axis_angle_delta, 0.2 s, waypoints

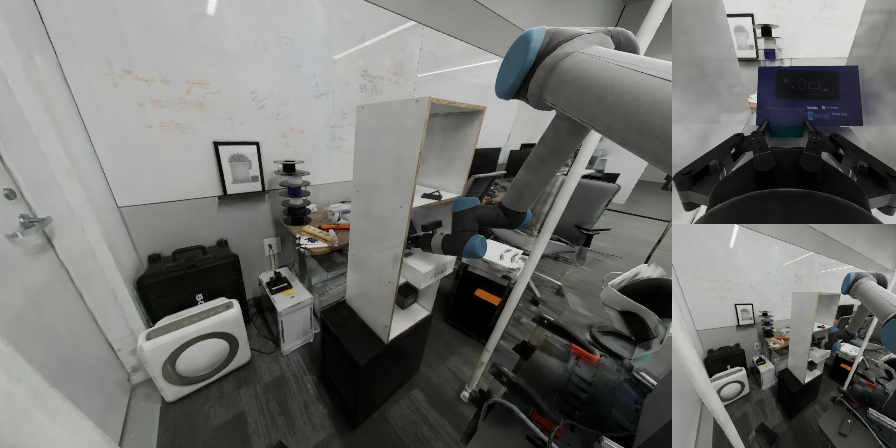R 695 -152 -201, 94 5 -34, 5 -100 0, 52. Camera 168 511 216, 78 -48 -40, -52 -85 2

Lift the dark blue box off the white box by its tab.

position: 0.3 0.2 -0.5; rotation: 0.67 0.72 -0.16 0.4; gripper: 1.1
